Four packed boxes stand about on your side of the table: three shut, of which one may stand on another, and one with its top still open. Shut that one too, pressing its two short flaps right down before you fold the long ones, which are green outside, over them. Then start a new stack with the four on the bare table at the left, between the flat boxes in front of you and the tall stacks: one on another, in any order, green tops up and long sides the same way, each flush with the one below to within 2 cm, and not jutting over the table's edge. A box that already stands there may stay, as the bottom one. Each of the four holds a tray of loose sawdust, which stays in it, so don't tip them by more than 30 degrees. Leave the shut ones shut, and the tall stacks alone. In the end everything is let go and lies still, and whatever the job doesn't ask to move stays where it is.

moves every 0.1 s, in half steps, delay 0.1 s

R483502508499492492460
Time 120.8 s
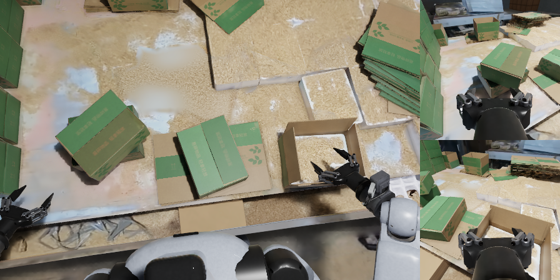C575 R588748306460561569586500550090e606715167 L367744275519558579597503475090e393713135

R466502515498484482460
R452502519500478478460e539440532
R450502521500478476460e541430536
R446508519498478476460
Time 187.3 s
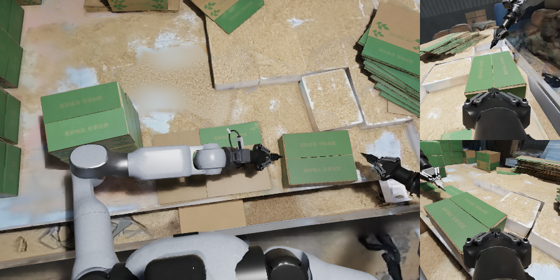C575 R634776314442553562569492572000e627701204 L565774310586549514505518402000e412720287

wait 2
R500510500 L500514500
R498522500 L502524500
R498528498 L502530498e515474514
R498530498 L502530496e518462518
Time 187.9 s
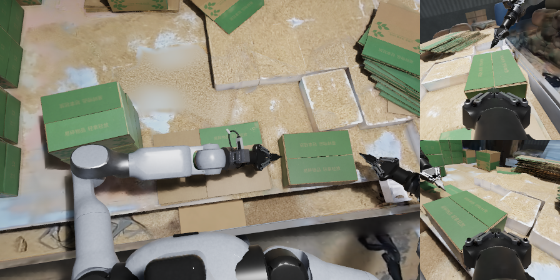C575 R634778314442553562569492572000e627701205 L565777310586549514506518402000e413720287

R498530498 L500532502
R498528498 L500532502
R490524497 L510524501e525478513
R482520498 L518522498e535470516
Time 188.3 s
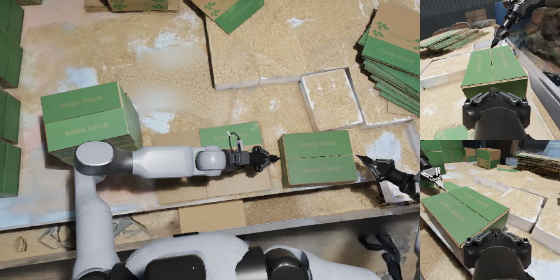C575 R633784314442553562569492571000e627701207 L566783310586549514506518402000e416717289

R478512498e500492498 L516512502
R482504494e499492494 L512504503
R484502494 L510496501
R484500496 L508492499e517472510
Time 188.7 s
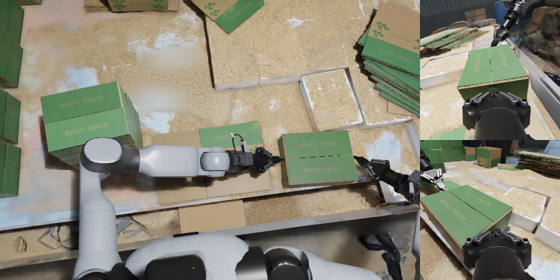C575 R631786314443553562570491571000e627700207 L569785310586549514505518402000e421713291

R480500496 L510490499e519466510
R476500496 L512488497
R474496495 L512482497
R472494495 L515476495
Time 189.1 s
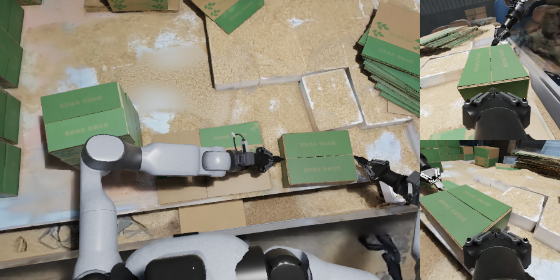C575 R631786314445554564571491570000e627700205 L569785310585550514506518402000e423709292

R472482497500494502500 L515464495
R474472497500494502500 L517454494
R474474497500494502500 L517456494e506474505
R472474497500492504500 L513458493e504474504
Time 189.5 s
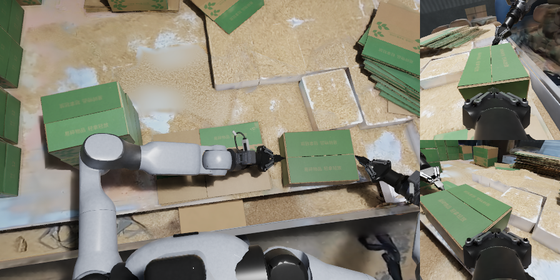C575 R631783314446555564572490569000e626700202 L569782311585551515506518402000e423707292

R472470497500492504500 L513456491
R474466497502492504500 L515454489
R472466497502492502500 L513450493
R472474497500494502500 L513456493
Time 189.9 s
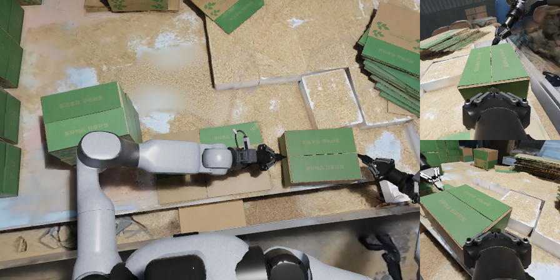C575 R631778314445554564572490569000e626700200 L569777310585551515506518402000e422703293

R472484497500494504500 L513468493
R472494497500492504500 L513478493
R472496495500492504500 L513480493
R472496495500492502500 L513480493
